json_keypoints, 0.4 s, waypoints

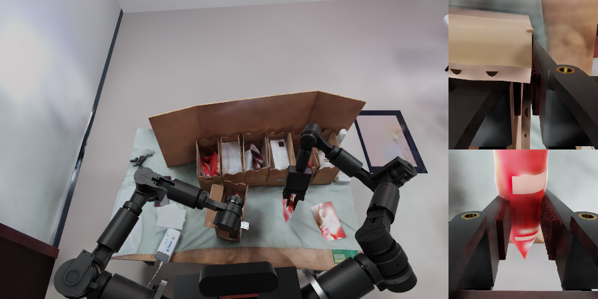R 331 -280 138, -35 9 -93, -16 -99 -3, 21. L 236 -19 115, 0 1 -100, -98 19 0, 6. Camera -102 14 1300, 55 -1 -84, -6 -100 -3
{"right": {"points": [373.1, -291.0, 249.5, 334.1, -260.0, 138.4, 327.5, -300.5, 137.0]}, "left": {"points": [235.3, -20.2, 235.0, 223.0, -16.9, 115.0, 248.1, -21.7, 115.0]}}

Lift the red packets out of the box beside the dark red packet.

{"right": {"points": [351.6, -342.8, 199.4, 311.6, -329.3, 86.7, 308.9, -349.1, 87.0]}, "left": {"points": [234.2, -21.4, 236.9, 224.3, -18.9, 117.0, 243.9, -22.8, 116.9]}}
